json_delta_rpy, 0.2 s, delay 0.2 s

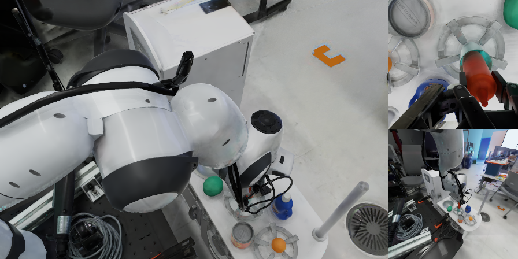R 613 -1 130, 3 -1 -100, 0 100 -1, 35. Camera 272 -329 1133, 23 48 -84, 90 -43 0

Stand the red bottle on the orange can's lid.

{"arm": {"position": {"x": 2.0, "y": -0.3, "z": 13.4}, "rotation": {"roll": 0.2, "pitch": 0.0, "yaw": 0.0}, "grip": 0.01}}
